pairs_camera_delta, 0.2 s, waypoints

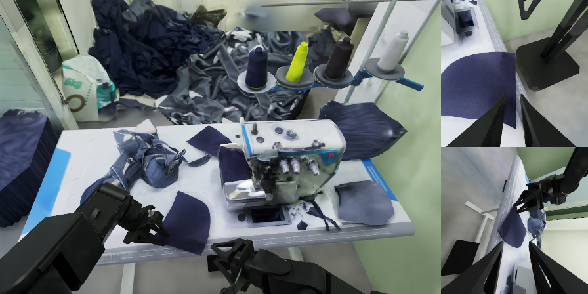R -8 270 639, -82 -7 56, -15 -93 -34, 44. L -160 257 711, 67 62 41, -26 71 -65, 25. Camera 739, 5 -67 -74

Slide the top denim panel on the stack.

R: position x=+0 y=+0 z=+0 grip=-1 | L: position x=+0 y=+2 z=+1 rotation rx=-0.1 ry=-0.1 rz=+0.0 grip=-1
